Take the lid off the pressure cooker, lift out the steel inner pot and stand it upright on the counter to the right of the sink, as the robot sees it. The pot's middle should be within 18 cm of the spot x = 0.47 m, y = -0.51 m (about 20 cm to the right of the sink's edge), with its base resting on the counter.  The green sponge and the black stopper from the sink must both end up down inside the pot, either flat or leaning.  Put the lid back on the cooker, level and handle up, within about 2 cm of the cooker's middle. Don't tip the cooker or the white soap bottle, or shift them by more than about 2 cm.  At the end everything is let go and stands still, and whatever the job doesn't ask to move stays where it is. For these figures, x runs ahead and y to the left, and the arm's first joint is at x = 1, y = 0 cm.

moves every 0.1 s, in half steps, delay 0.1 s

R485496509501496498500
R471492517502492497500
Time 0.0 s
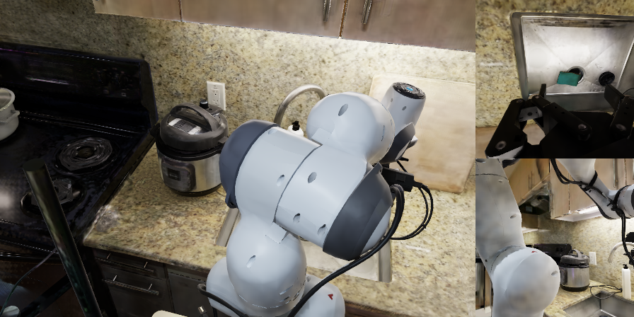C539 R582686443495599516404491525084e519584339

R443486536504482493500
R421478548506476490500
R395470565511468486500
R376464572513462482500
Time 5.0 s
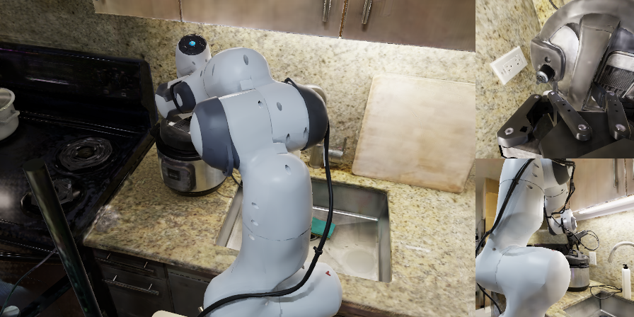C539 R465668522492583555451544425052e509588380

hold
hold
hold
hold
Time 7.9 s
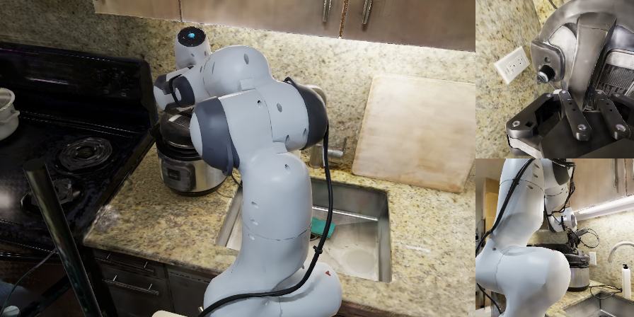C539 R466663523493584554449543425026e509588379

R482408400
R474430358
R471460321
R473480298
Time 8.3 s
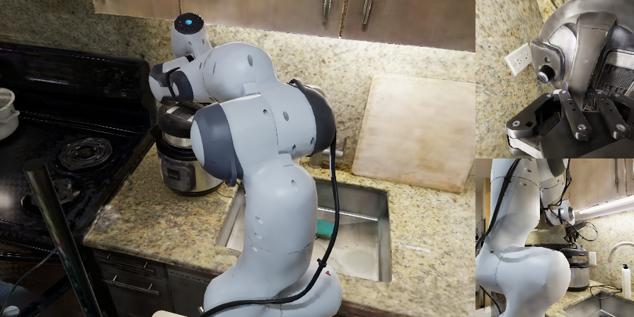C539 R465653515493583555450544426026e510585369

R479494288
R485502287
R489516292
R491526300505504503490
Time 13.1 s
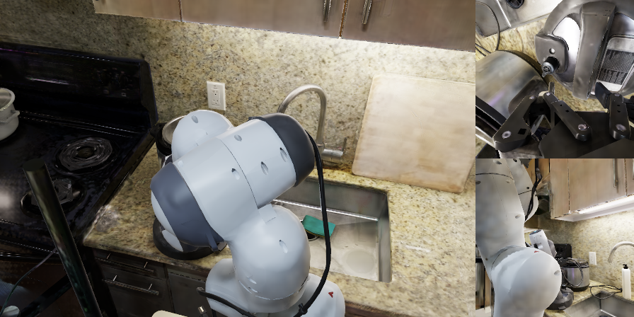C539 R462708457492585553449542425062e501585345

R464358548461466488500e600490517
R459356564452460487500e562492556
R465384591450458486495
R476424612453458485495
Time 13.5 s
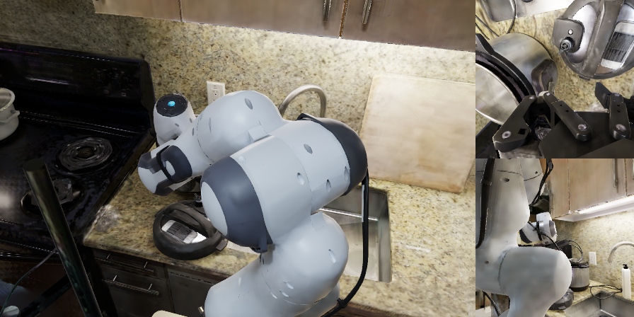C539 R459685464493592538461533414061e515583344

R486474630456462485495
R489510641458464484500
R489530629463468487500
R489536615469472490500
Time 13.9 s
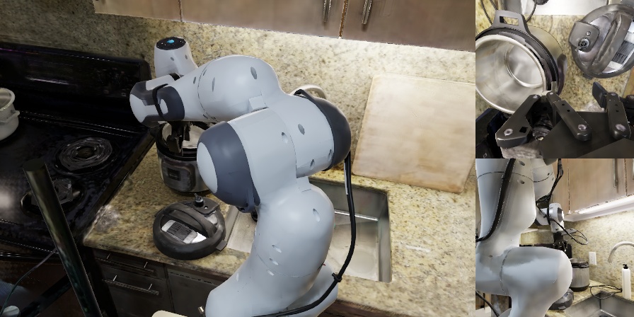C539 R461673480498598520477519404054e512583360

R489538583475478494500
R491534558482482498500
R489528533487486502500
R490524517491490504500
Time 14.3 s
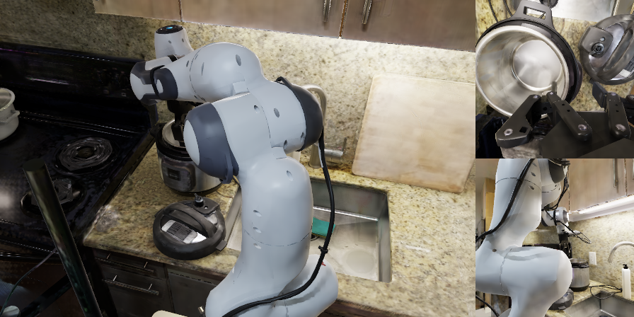C539 R461676491503599511485511402055e506587376

R489520507492492505500
R491520504492492505500
R492522502492492505500
R490524501492492505500
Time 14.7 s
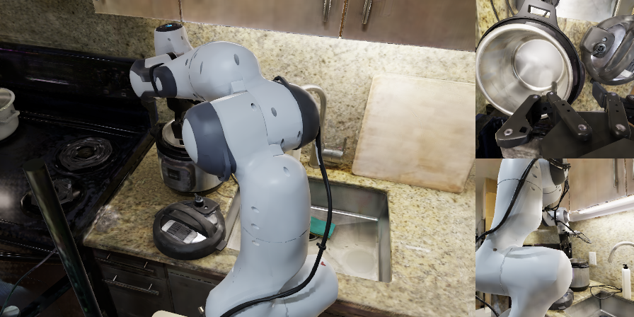C539 R461675493503599510487510401055e506588378

R492524502492494505500
R493518503495496504500
R496508502
R496500500
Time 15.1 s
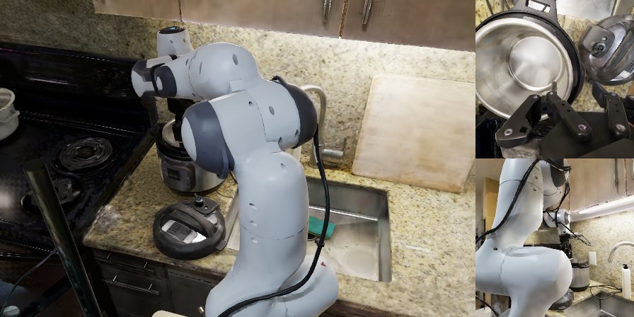C539 R460679493501600507489507401055e505588380

R497496498
R498496496
R500496496
R502498497
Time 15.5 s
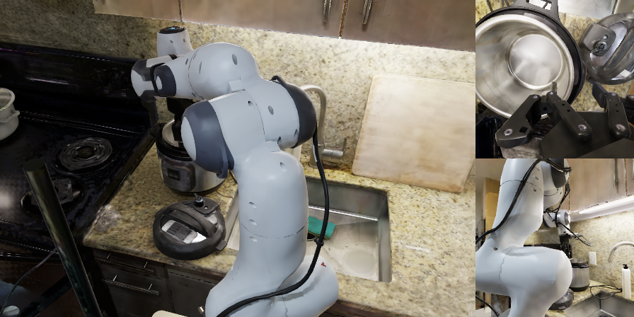C539 R460679493500600507490507401055e505589380

R504498498
R504498498
R502498497
R502498497
R500498496
R500498496
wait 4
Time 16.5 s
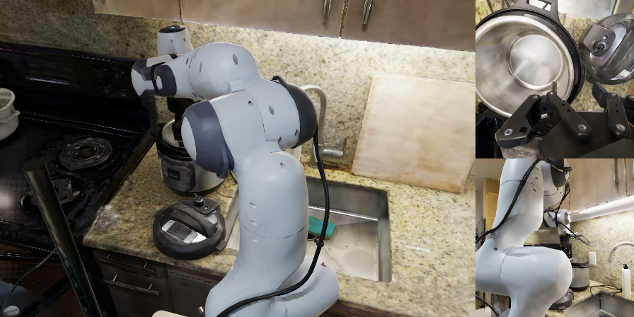C539 R460678493500600507490507401055e505589380

hold
R503516502496502500500
R506528506493502500500
R506540509490502501500
R506552513490502501500
R504556516490500501500
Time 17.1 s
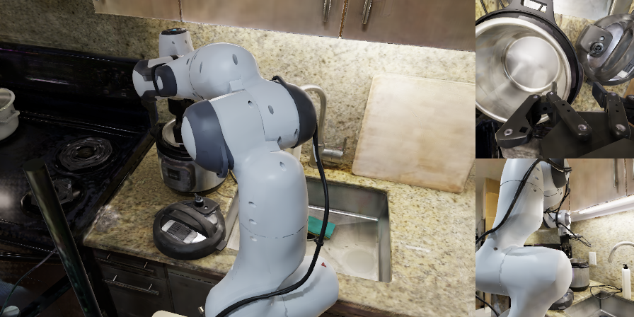C539 R461681492500600504488504401055e505589381

R502554515493498500500
R500542516
R497530517
R496518518
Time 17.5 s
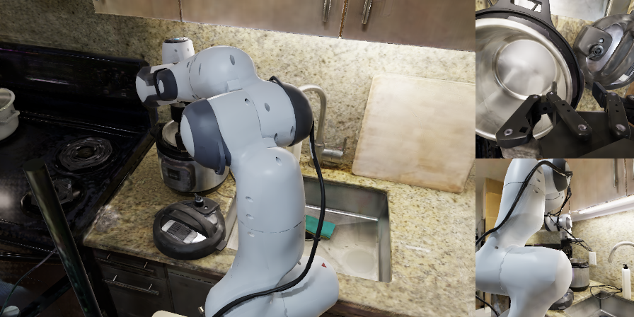C539 R462688491501600499487499401055e504590384

R495512520
R495510520
R495508520
R495508520
R495510520
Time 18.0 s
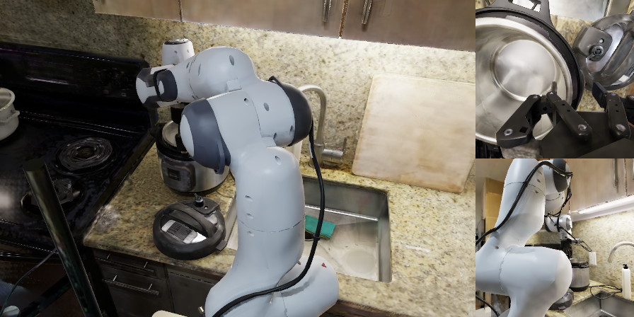C539 R462688491501600498488499401055e504591385

R495508520503498502460
R497506517503500502460
R499504513502500501460
R500500507500500500460
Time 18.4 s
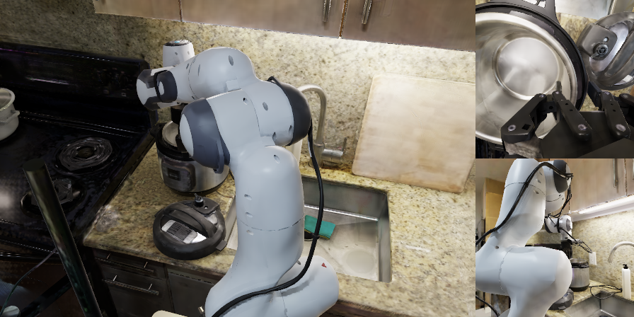C539 R461690493500600500488500401032e504591386

R499498502500500500468
R498498499500500500477
R500498504502500501486
R500498507503502499489
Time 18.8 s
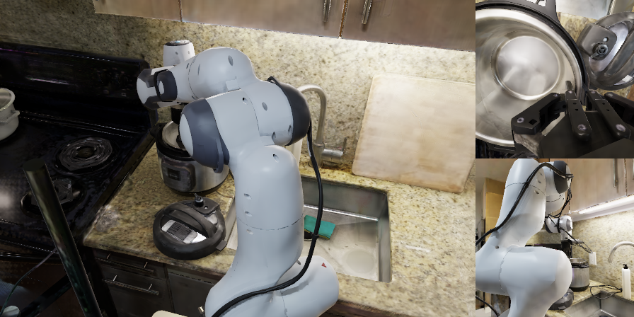C539 R461690493500600499489499401011e503591386

R500498507503502499489
R500498507503502499489
R500498507
R500498507
R500498507
R500498507
R500498507
R500498507
R500498507
R500498507
R500498507
R500498507
R500498507
R500498507
R500488507504502500490
R500478507507502500490
R499472509515502498490
R501466510523502497490
R502454513535502496490
R501442514545502495490
R503422518553504495490
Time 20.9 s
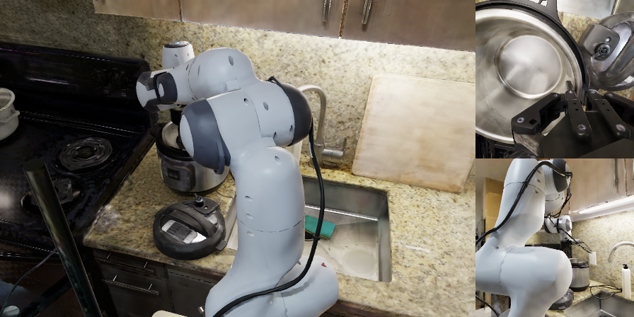C539 R461690493500600504490504401011e504590384

R505404519555506494490
R509380520554506496490
R512358519550504498490
R514326516540504499490
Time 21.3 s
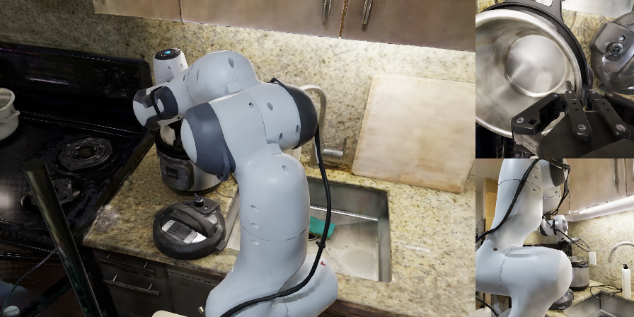C539 R459688494503598520491521403012e505588378

R514296508533504499487
R500500500500500500500
R500500500500500500500
R498520492498500499514
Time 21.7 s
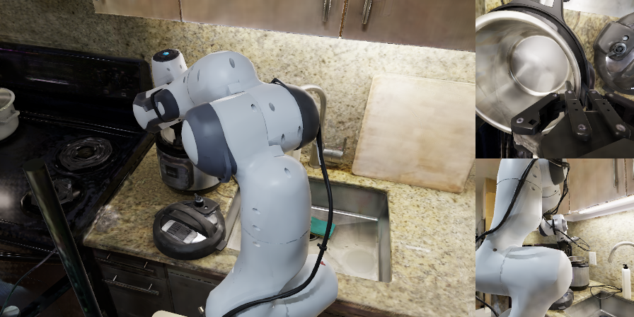C539 R459688494504598522491522403012e505587377

R500506504
R500506504
R500508500501500498493
R502504497501500498486
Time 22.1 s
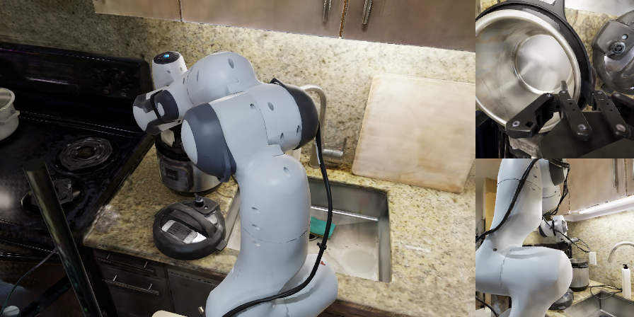C539 R459689494503598522491522403025e505588377

R502502497501500498489
R503498499
hold
hold
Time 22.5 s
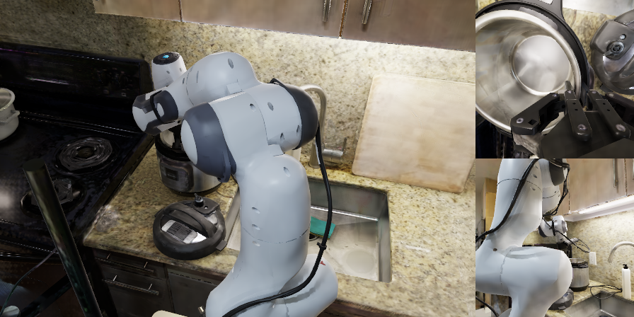C539 R459690493503598521491521403013e505588377

R503498499498500499492
R503498499496500500492
R501498498488502500504
R501496498482504503500
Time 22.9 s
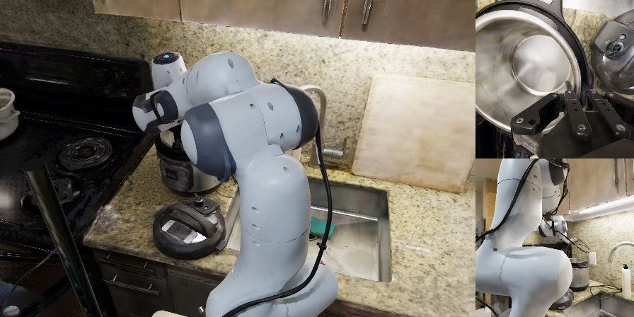C539 R459690493503598520490520403013e505588378

R499496497475504503513
R500496493470504503509
R498498492473502502513
R498498492476502502506
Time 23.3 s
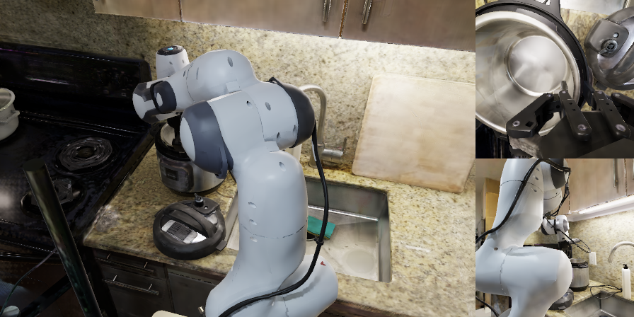C539 R459689493501599511488511401027e504589381

R498500492481502500506
R499498490486502501500
R499498490490500501500
R500498488491500499500
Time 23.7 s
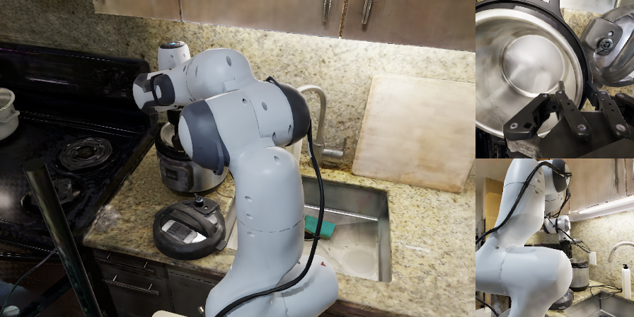C539 R458689494500600504486504401034e503591384

R503496488493500500500
R504496486494500499500
R503496488
R502498492
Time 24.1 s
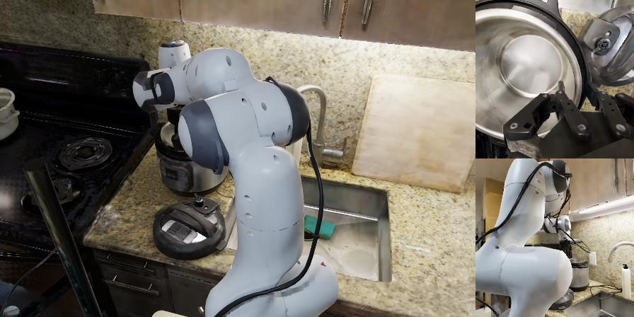C539 R458689493500600502486502401034e503591385

R501498494497500501466
R500498496500500500466
R501498498500500500469
R500500500500500500479
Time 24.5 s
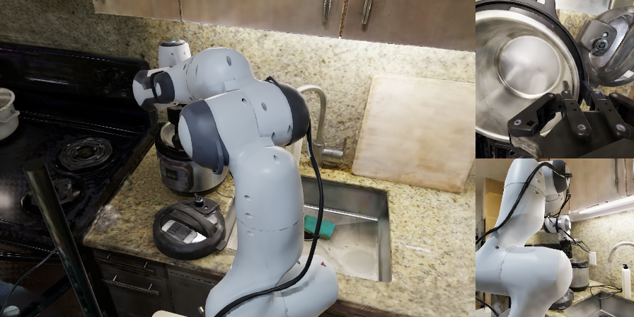C539 R459689492500600501486501401016e503591385

R499500497500500500488
R499500497500500500490
R499500497500500500490
R499500497500500500490
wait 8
R499488497
R499478497
R500472500508500498490
R502466501514500497490
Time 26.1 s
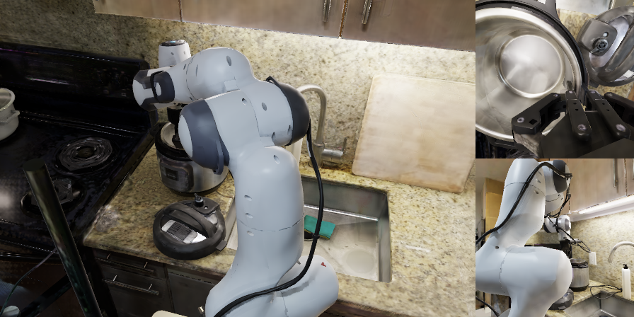C539 R458689493500600501487501401010e503591385

R503462502521500496490
R505460503526500495490
R505464503526502495490
R505468503524502496490
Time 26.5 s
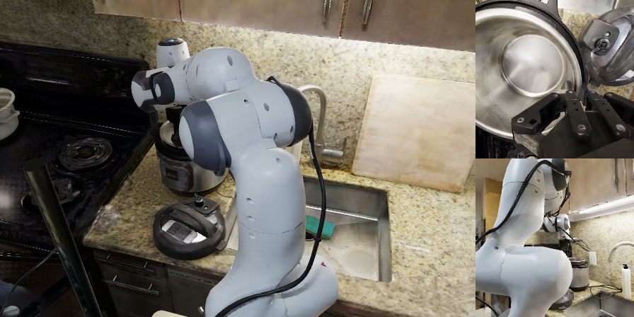C539 R458687493501600506488506401010e504590383

R503474502518502497490
R503478502513502498490
R503480502511504497490
R503480502509504496490
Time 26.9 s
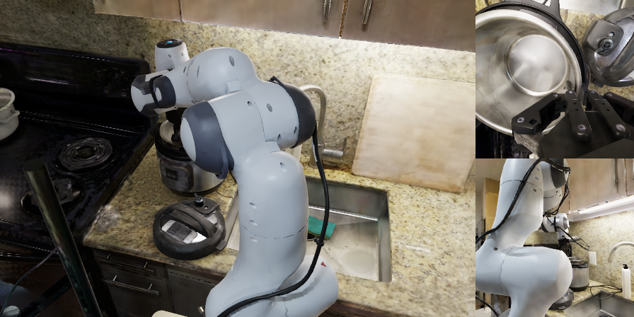C539 R458685493501599511488511401010e505589380

R502482501508502498490
R502486501505502499490
R504492500
R504494500
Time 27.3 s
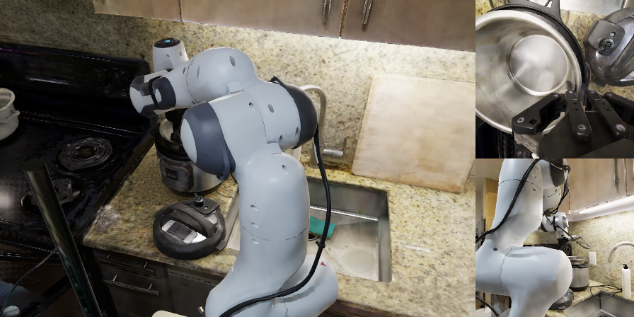C539 R458684493502599514487514402010e505588378

R504496500
R503496499
R503496499
R503498499
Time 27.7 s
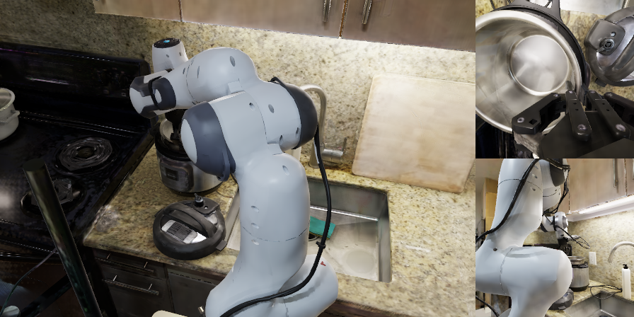C539 R458683493502599514487515402010e505588378

hold
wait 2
R503494502505500499490
R503490502510500499490
R502476504520500498490
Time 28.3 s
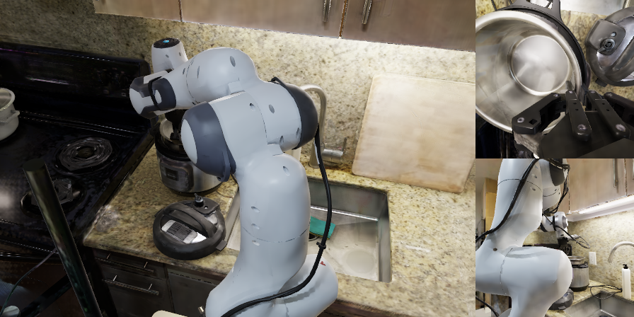C539 R458683493503599516487516402010e505588377

R504464505528500496490
R504446505531500495490
R501434505533498496490
R501410505524498498490
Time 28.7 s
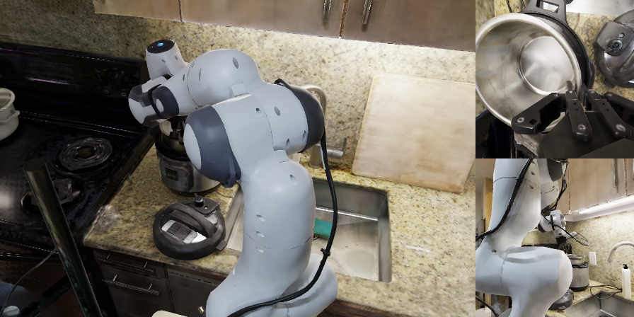C539 R459678494505596528487528405010e507586372

R501390503516498500490
R501376503509500501490
R499368502
R496382502
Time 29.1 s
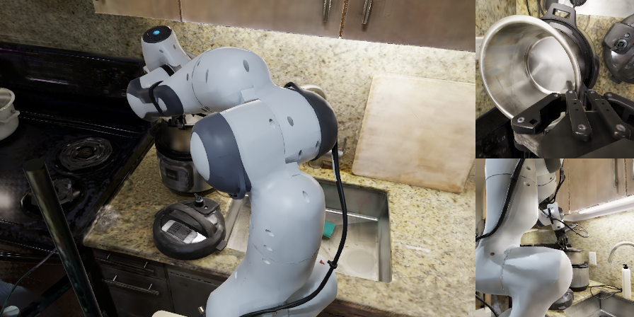C539 R459663494505593537487538408009e510584364

R492400505
R490432513
R489454519496494500491
R487476520496494500491
